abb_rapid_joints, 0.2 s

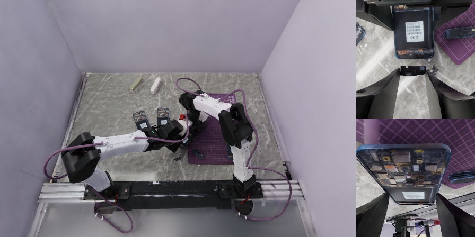R joints 33 121 90 -69 -9 77, 266 -62 43, -21 5 -98, -68 -72 11, 72. L joints -60 89 56 -19 -9 -11, 210 -7 91, 44 -45 -77, -71 -71 1, 41. Camera -181 10 954, 52 -3 -85, -1 -100 3
T_ROB_R: MoveAbsJ [32.9,120.8,89.6,-68.7,-8.7,76.6], vmax, fine, tool0;
T_ROB_R: g_MoveTo 71.5;
T_ROB_L: MoveAbsJ [-59.6,89.4,55.7,-18.8,-8.7,-11.1], vmax, fine, tool0;
T_ROB_L: g_MoveTo 40.8;

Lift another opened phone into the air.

T_ROB_R: MoveAbsJ [32.8,117.7,90.6,-67.2,-8.0,77.1], vmax, fine, tool0;
T_ROB_R: g_MoveTo 30.7;
T_ROB_L: MoveAbsJ [-59.6,91.6,57.0,-15.4,-11.6,-11.9], vmax, fine, tool0;
T_ROB_L: g_MoveTo 35.8;
